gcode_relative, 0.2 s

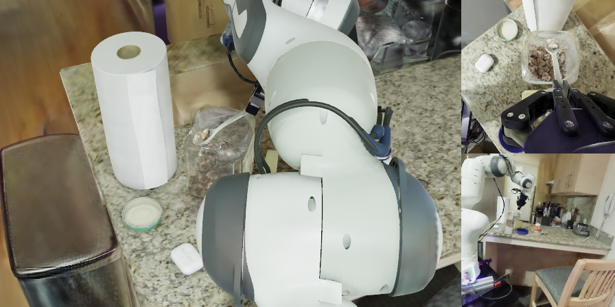R 589 277 198, -7 34 -94, 99 11 -3, 9. Camera -206 -4 907, 66 27 -70, 38 -93 0

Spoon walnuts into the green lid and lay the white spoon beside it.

G91 G1 X1.4 Y-9.7 Z5.5 A3.3 B0.3 C0.0 S0.0
